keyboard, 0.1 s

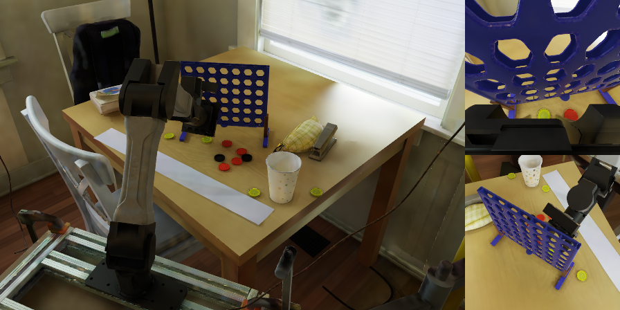R -85 692 1070, 24 58 78, 95 1 -30, 52. Camera 726, 0 59 81, 100 0 0

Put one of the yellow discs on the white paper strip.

> f3 w1
